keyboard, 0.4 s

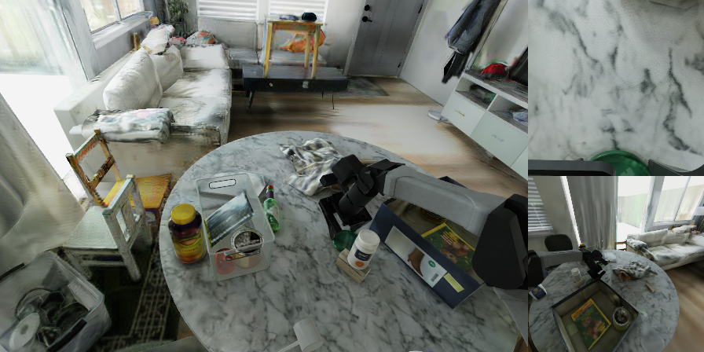R 270 590 481, -12 95 28, 92 0 40, 71. Camera 604, 4 63 78, 100 -6 0

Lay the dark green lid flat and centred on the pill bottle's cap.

> k1 x3
